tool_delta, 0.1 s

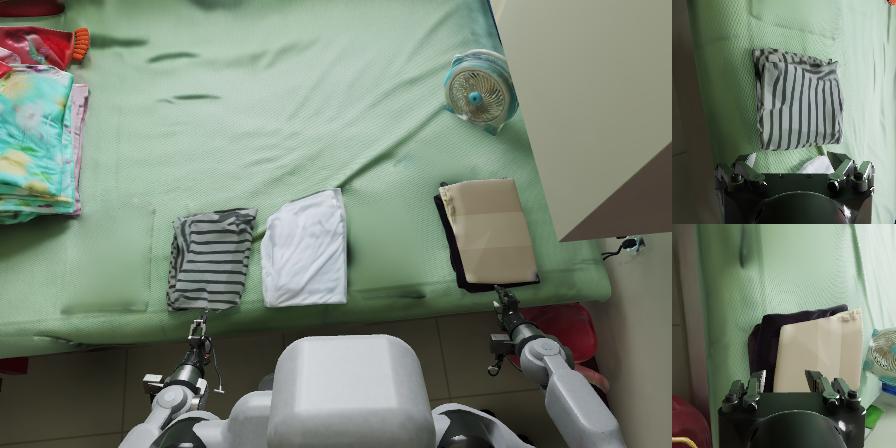R 427 1358 352, -6 72 70, -4 -70 72, 49. L -356 1353 269, 0 67 74, 1 -74 67, 87. Camera 1504, -1 92 38, 100 1 0

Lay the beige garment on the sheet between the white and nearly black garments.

R478502498502498501501 L500500500500500500499
